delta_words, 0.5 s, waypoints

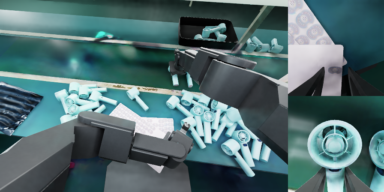R 186 605 505, -4 98 21, 100 3 6, 30. L 122 612 84, 1 100 1, 81 0 -59, 43. Base. Camera 637, 0 87 50, 100 0 0

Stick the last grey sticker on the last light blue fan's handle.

R left 5 down 4 near 2 tipaway 0 close 30 L left 1 down 4 near 2 tipaway 0 close 1 B500500500
